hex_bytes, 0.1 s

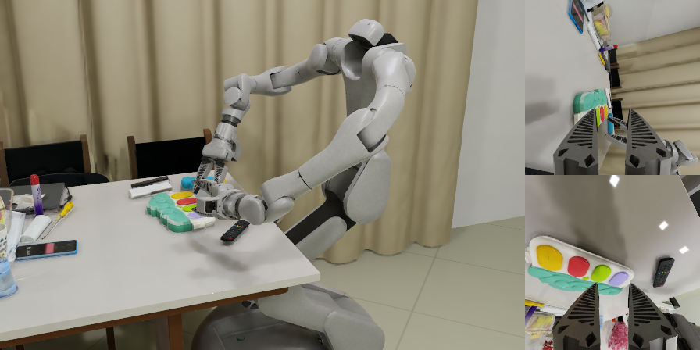R -190 740 1865, -31 78 -54, 82 -6 -57, 68. L -201 690 1707, -61 18 77, 2 -97 24, 74. Camera 827, 0 34 94, 100 0 0

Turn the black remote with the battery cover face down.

8288E481E7CD8057C46FE800800800800800800605
